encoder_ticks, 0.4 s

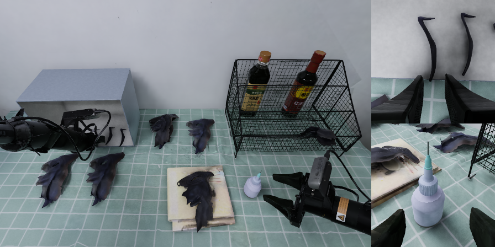R joints -29 107 -14 -78 -67 -5, 262 -203 64, 56 72 -42, 80 -60 5, 63. L joints 8 112 -58 -56 12 54, 436 340 35, 53 -4 -85, 8 -99 9, 21. Camera 26 38 561, 69 -2 -72, -2 -100 1
1722,3271,1892,1165,1290,1995,63,2143,3328,1391,1415,2181,2667,21

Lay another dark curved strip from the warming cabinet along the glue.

1722,3271,1892,1165,1290,1995,0,2129,3399,1306,1479,2176,2579,22
